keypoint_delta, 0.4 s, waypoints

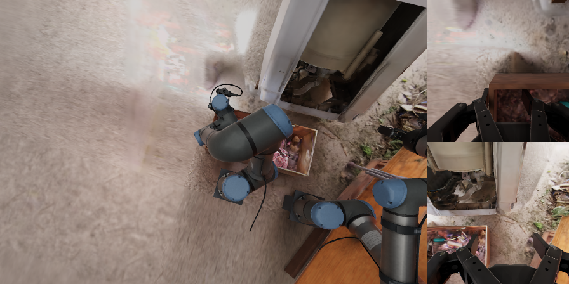R 673 784 177, 14 87 46, 96 -2 -27, 87. L 52 1246 405, 5 98 20, 97 0 -25, 55. Camera 1456, 1 99 17, 100 -1 0

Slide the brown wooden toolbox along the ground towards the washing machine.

R500500500496500501504500499 L509498495497500500506501498
